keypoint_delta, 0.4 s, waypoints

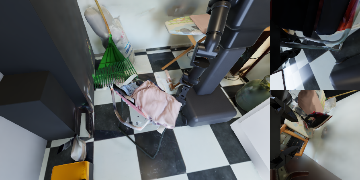R 1224 458 1252, -49 58 65, 78 -3 62, 94. L 340 1043 536, -24 86 -44, 87 0 -49, 20. Camera 651, -1 81 59, 100 1 0

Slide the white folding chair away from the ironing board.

L508495470481499506517499487
